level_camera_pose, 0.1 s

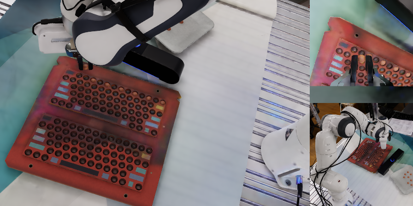R -66 659 458, -1 100 0, 98 1 21, 14. Camera 733, 15 87 48, 98 -18 0
R484665364499600500598501521014

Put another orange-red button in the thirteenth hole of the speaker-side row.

R481668364500600500598500518010
